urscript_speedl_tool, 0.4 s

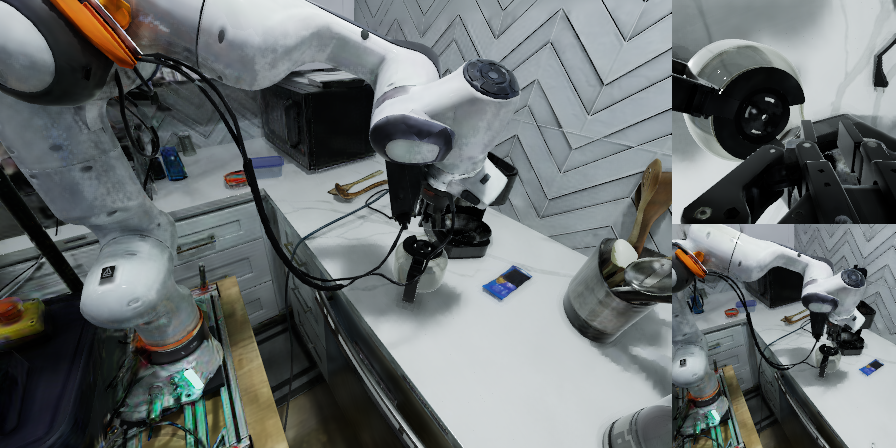R 189 350 517, 2 88 47, 0 -47 88, 24. Camera 519, -1 57 82, 100 2 0

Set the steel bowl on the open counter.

speedl(in_tool([-0.111, -0.038, 0.021, -0.31, -0.06, 0.10]), a=5)
rq_move(185)
